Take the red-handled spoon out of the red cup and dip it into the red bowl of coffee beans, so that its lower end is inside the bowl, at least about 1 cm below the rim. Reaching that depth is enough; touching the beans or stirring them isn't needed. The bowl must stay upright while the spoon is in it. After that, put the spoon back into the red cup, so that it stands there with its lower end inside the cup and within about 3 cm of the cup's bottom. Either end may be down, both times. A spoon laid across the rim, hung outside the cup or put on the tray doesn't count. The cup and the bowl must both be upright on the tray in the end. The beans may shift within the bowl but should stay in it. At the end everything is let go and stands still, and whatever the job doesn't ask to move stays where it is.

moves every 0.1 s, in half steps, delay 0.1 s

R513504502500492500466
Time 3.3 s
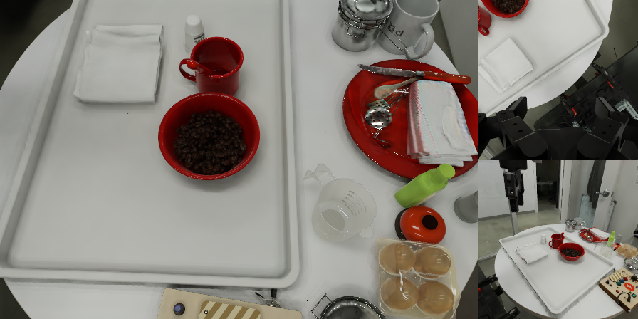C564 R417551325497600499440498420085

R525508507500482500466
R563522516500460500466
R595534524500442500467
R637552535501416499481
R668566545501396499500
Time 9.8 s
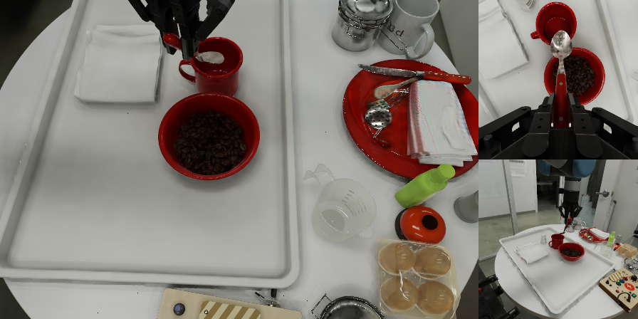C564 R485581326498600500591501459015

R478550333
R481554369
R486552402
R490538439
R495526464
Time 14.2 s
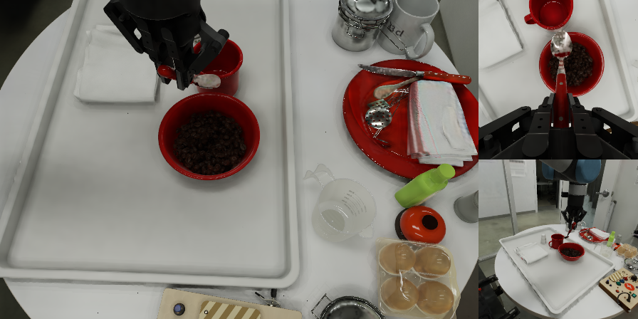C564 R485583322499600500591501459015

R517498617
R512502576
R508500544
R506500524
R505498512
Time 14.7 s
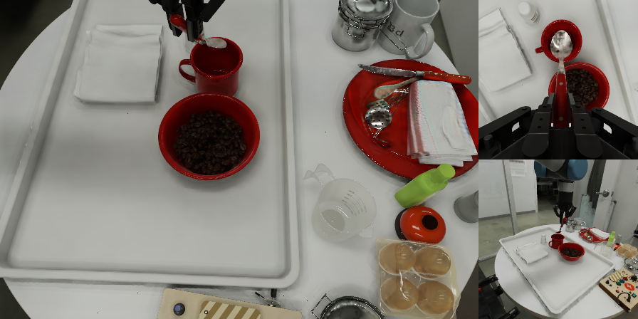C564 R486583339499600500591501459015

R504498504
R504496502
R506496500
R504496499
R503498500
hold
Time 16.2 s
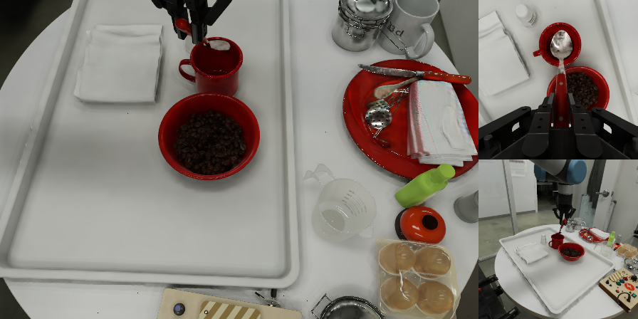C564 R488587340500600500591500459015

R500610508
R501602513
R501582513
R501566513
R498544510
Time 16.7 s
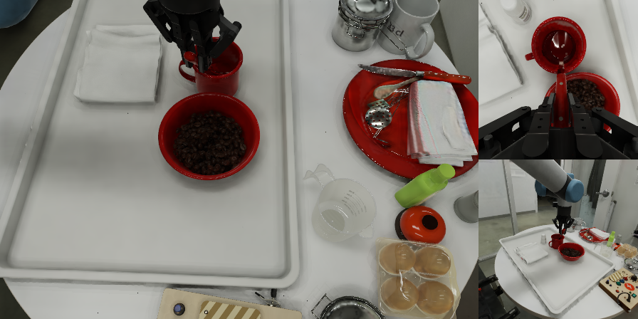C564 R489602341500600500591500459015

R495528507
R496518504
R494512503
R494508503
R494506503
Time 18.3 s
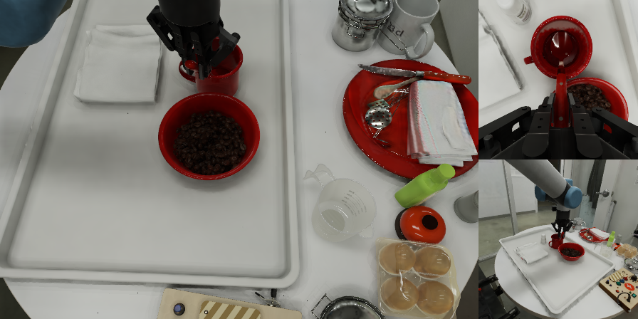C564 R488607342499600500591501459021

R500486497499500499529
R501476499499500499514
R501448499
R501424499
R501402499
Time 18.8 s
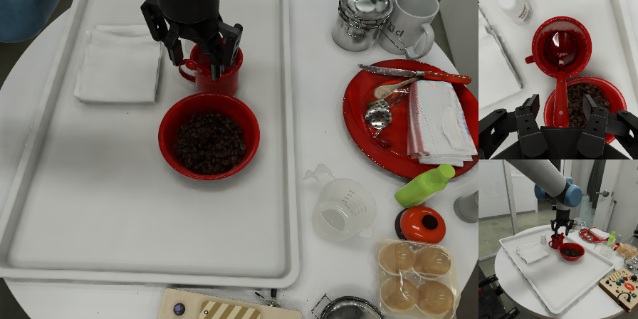C564 R488605342499600500591500459055

R501388499
R501400499
R501416499
R503440497
R503462497
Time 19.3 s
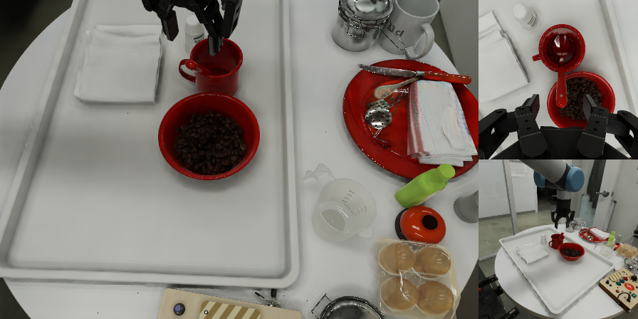C564 R488591342499600500591501459055

R503476497
R503484497
R503488497
R504490499
R503492497
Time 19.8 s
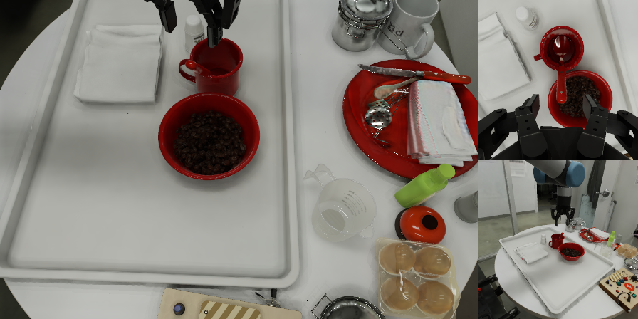C564 R488588342500600500591500459055

R501494499
hold
hold
hold
hold
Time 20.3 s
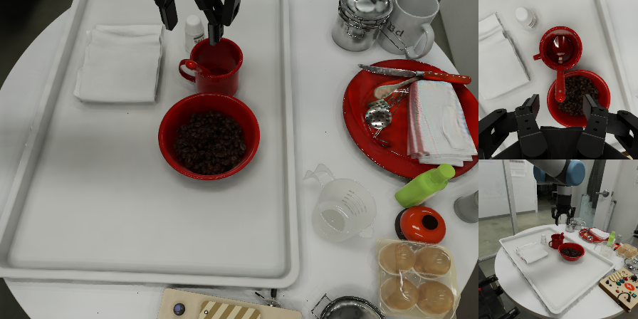C564 R488587342500600500591500459055

hold
hold
hold
hold
hold
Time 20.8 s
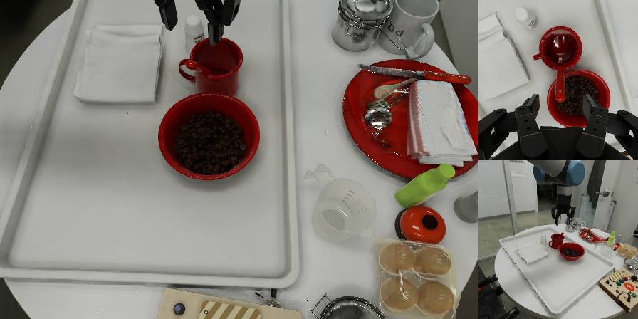C564 R488587342500600500591500459055

hold
hold
hold
hold
hold
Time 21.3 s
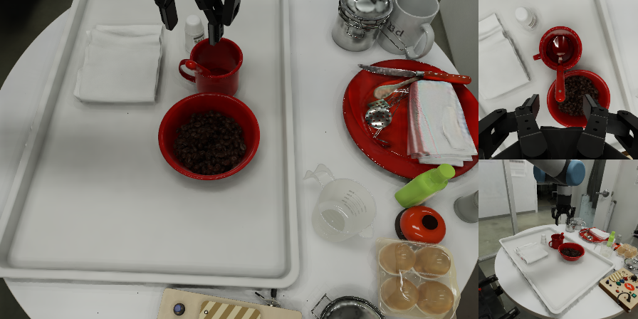C564 R488587342500600500591500459055

done
